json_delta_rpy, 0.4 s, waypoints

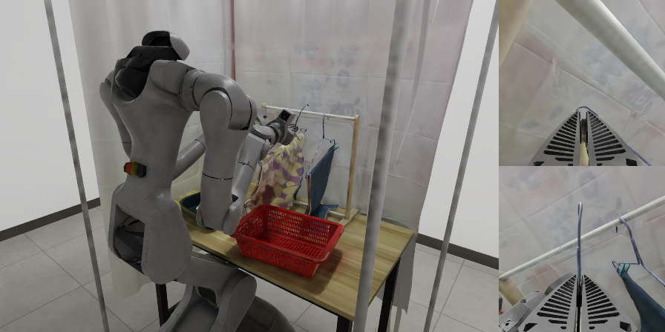R 614 -23 389, 98 18 -10, 12 -89 -44, 5. L 727 48 349, 95 -27 -14, -13 -79 60, 10. Camera -587 -772 734, 72 60 -34, 64 -77 0

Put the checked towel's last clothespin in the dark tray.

{"right": {"position": {"x": 0.0, "y": -0.1, "z": -0.5}, "rotation": {"roll": 0.0, "pitch": 0.0, "yaw": 0.1}, "grip": 0.00}, "left": {"position": {"x": -8.9, "y": 11.2, "z": 12.7}, "rotation": {"roll": 0.0, "pitch": 0.1, "yaw": 0.0}, "grip": 0.02}}
